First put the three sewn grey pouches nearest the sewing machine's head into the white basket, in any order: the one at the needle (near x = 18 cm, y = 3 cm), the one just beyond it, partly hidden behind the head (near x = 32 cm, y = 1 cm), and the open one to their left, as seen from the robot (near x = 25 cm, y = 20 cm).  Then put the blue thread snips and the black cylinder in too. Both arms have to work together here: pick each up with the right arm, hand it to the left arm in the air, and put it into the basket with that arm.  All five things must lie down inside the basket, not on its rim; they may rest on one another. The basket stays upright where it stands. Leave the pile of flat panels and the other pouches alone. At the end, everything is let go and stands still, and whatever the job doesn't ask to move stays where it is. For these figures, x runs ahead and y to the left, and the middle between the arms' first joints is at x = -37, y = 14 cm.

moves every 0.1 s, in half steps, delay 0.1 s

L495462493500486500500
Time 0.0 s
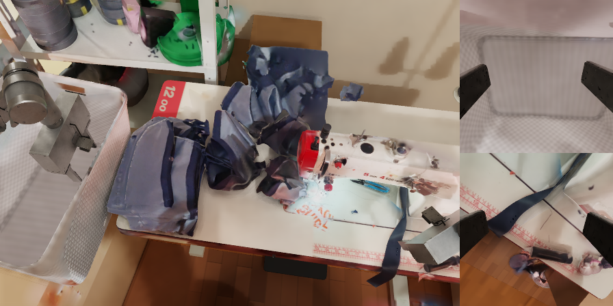C558 R608711327503595530586482547094e631699270 L404710374502600502483502401094e347666335

L492420487502472502500
L494406485504470501500
L497408482502472502500
L517418475502470502491
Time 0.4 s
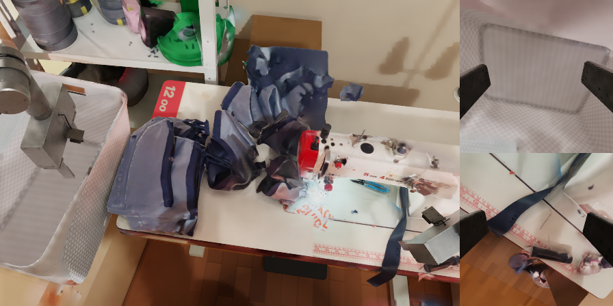C558 R608711327503595530586482547094e631699270 L402694369499600501505501400094e351660340

L538428470504470501491
L554436466502472502486e542446536
L561438463502472502488e542434538
L561438463504472501484
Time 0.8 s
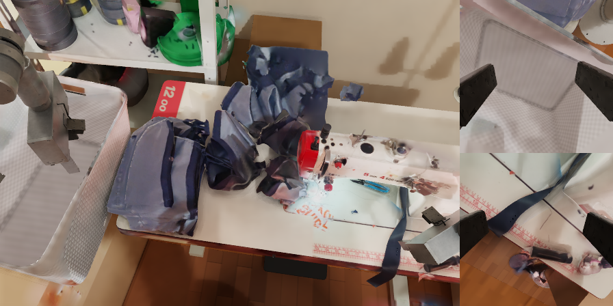C558 R608711327503595530586482547094e631699270 L412680362496600501529502404078e360651346

L563440462504472501487
L537464478502484502494
L512488496e503478506
Le488488500
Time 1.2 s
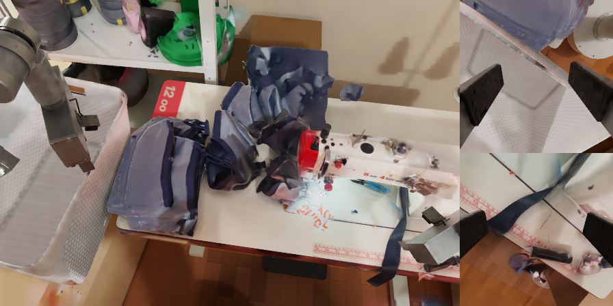C558 R608711327503595530586482547094e631699270 L420672357494600502540504408066e368644351

hold
hold
hold
L511500504500496498500e504500501
L536508513497484494500e519504503
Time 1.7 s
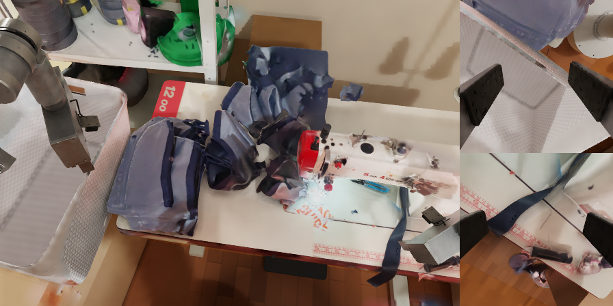C558 R608711327503595530586482547094e631699270 L420672357494600502541504409066e369643351

L568518524497468490500e541510506
L598526534494454489500e564512509
L622534543494444489500e582512508
L639544550495436491500e596512506
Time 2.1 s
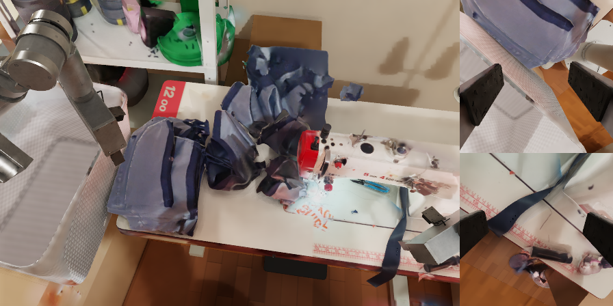C558 R608711327503595530586482547094e631699270 L439677364502600498568497427066e380645352

L648552555495430493500e607512502
L648560555495428497500e615510495
L643564552500428498500e616508489
L633566549504430499500e613506483
